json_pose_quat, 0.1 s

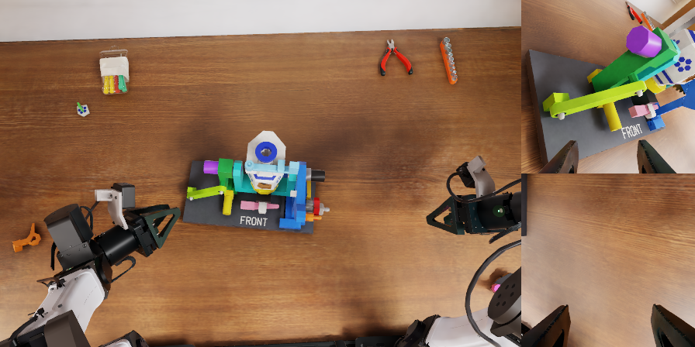R 237 -326 103, 13 53 -84, 9 -85 -53, 53. L 274 194 101, 58 -74 -33, -40 -61 68, 38. Camera 33 35 906, 36 -2 -93, -4 -100 1
{"right": {"position": [0.237, -0.326, 0.103], "rotation": [0.277, -0.958, -0.027, -0.074], "gripper": 0.053}, "left": {"position": [0.274, 0.194, 0.101], "rotation": [0.438, 0.814, -0.040, 0.380], "gripper": 0.038}}

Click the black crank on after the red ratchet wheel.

{"right": {"position": [0.224, -0.364, 0.095], "rotation": [0.225, -0.970, 0.090, -0.033]}, "left": {"rotation": [0.438, 0.813, -0.040, 0.380]}}
